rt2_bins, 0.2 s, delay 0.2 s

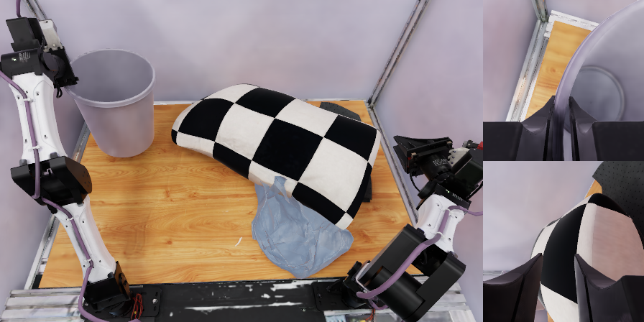R 328 -445 252, 98 3 -19, -17 -33 -93, 31. L 534 463 312, 77 22 -60, 28 -96 1, 10. Camera -147 0 868, 57 -2 -82, -3 -100 1

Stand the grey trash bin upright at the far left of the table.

0 128 128 128 128 128 128 166 128 128 128 128 128 128 255
